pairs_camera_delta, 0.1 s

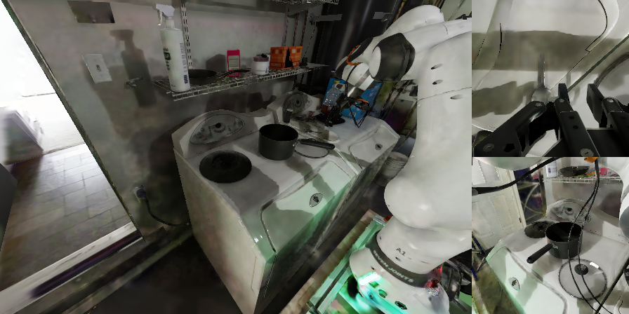R 522 -193 974, -36 73 59, -26 53 -81, 27. Camera 493, 1 -82 -58

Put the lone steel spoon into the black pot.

position x=+3 y=-6 z=+8 rotation rx=+0.4 ry=-1.8 rz=+0.4 grip=+1
